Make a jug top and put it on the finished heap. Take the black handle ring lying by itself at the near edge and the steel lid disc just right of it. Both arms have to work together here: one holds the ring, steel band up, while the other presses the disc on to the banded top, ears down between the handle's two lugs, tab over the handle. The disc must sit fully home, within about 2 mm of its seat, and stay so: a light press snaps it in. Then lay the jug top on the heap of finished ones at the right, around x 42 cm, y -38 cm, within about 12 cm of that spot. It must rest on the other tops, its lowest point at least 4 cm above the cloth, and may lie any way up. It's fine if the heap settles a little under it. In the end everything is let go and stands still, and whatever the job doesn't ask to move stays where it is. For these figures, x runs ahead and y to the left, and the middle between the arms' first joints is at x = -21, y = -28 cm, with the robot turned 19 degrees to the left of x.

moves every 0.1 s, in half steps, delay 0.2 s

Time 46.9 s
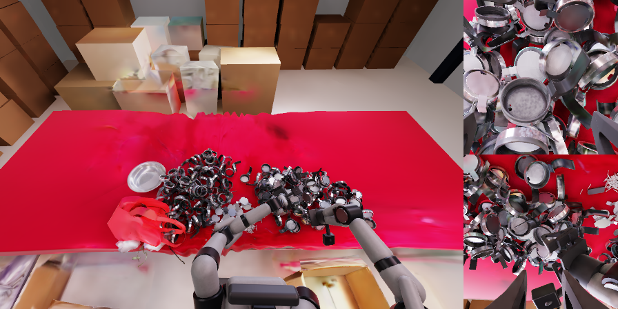C550 R593721346494594533401500484027e608653254 L582762394550570551545530416088e490729326

done
